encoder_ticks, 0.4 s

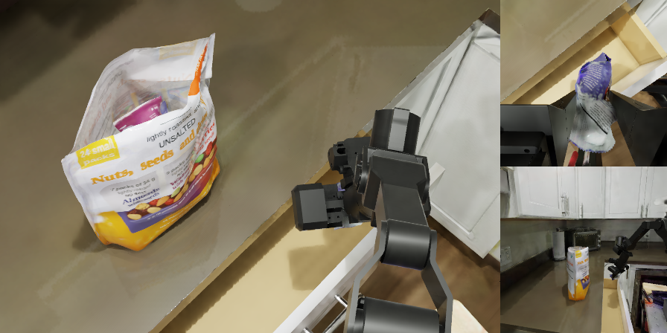R joints -46 121 74 -27 -11 -17, 324 -289 31, 33 -6 -94, -44 -89 -9, 38. Camera 60 66 988, 37 -26 -89, -57 -82 0
1523,3424,2893,1739,1922,1850,38

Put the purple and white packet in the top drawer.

1587,3526,2938,1694,1938,1823,33
